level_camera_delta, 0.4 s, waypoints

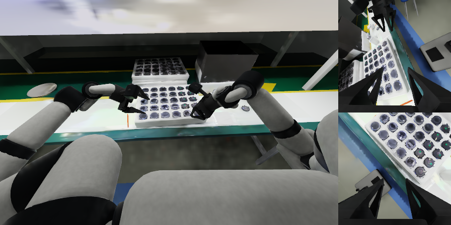R 121 393 382, -43 84 34, 61 0 79, 52. L -103 340 370, 77 63 13, -24 46 -85, 61. Base. Camera 568, 0 72 69, 100 0 0

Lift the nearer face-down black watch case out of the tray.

R500500500500500500499 L500500500500500500499 B520502498
